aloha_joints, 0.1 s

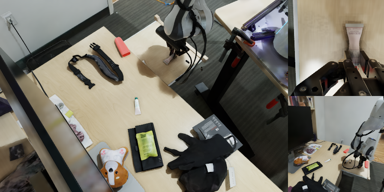R joints -32 43 3 -129 68 175 68, 380 -272 -49, 14 4 -99, 26 -97 0, 20. Camera 808 257 832, -20 -40 -89, -89 46 0
[-0.555, 0.758, 0.053, -2.250, 1.191, 3.059, 1.195, 0.22]

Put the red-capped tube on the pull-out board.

[-0.565, 0.766, 0.061, -2.242, 1.201, 3.067, 1.186, 0.00]
